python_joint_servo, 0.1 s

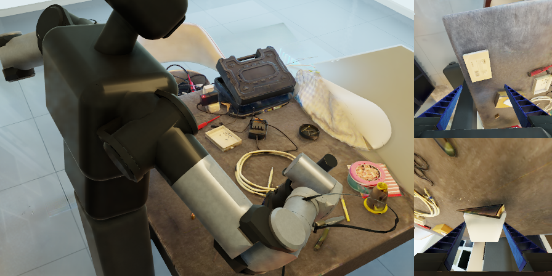R joints -29 -56 34 -97 -83 77 -19, 274 -198 57, -13 38 -92, -70 -69 -19, 83. L joints 36 51 29 -127 69 86 8, 145 408 112, 8 -10 -99, 98 -18 10, 102. Camera -250 -803 1019, 40 66 -63, 86 -52 0
right.servo_j([-0.500, -0.982, 0.592, -1.686, -1.456, 1.349, -0.340])
right.gripper.move(0.083)
left.servo_j([0.626, 0.886, 0.511, -2.220, 1.210, 1.504, 0.148])
left.gripper.move(0.102)

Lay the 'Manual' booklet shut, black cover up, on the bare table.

right.servo_j([-0.463, -0.996, 0.523, -1.679, -1.585, 1.339, -0.497])
right.gripper.move(0.042)
left.servo_j([0.647, 0.870, 0.587, -2.188, 1.363, 1.491, 0.317])
left.gripper.move(0.103)
